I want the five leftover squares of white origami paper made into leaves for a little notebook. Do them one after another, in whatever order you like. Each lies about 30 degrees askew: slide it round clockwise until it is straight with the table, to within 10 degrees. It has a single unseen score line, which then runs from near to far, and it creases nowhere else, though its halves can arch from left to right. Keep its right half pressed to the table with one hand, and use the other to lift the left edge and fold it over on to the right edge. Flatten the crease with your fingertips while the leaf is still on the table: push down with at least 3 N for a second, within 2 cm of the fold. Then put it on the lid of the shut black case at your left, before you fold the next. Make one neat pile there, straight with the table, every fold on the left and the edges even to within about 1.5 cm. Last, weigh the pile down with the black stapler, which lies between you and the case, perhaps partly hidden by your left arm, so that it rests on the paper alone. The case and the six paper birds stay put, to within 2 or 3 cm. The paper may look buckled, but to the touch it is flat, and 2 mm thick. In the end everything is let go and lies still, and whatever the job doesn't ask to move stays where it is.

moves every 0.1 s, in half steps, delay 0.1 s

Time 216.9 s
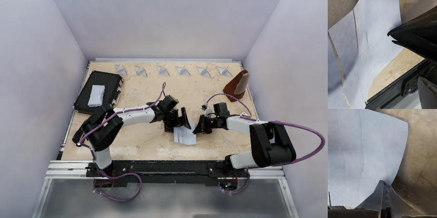C562 R542714328433572517574567508000 L528703325563578503578437502086

R509516489495500491500 L501500504
R509516489495500491500 L501500504
R509516489496500493500
R509516489495500491500
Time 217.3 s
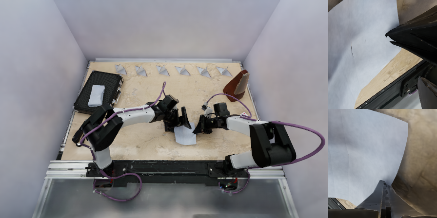C562 R542714328433572517574567508000 L528703326563577503577437502086

R509516489495500491500 L500504500
R509516489496500493500 L499506498
R509516489495500491500 L499504498
R508516488495500491500 L499504498
R508516488496500493500 L499506498
R509516489496500493500 L510484502501500483500
R509516489495500491500 L521464506504502465500
